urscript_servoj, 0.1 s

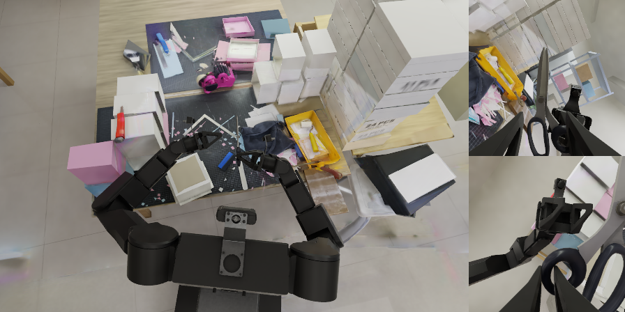R joints -24 20 32 -93 -99 18 48, 412 13 301, 12 99 7, 60 -2 -80, 13. L joints 35 -40 -47 89 118 -16 -29, 491 104 301, 42 -91 3, -43 -17 89, 45. Camera -84 -2 1266, 45 3 -89, 10 -99 2
servoj([-0.4232, 0.3473, 0.5655, -1.6269, -1.7272, 0.3062, 0.8449]) # right
rq_move(222) # right
servoj([0.6066, -0.6981, -0.8155, 1.5450, 2.0637, -0.2832, -0.5024]) # left
rq_move(141) # left

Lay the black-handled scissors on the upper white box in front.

servoj([-0.4136, 0.3379, 0.5681, -1.6265, -1.7400, 0.3114, 0.8430]) # right
rq_move(255) # right
servoj([0.5845, -0.6410, -0.7948, 1.4842, 2.0319, -0.3542, -0.5128]) # left
rq_move(138) # left
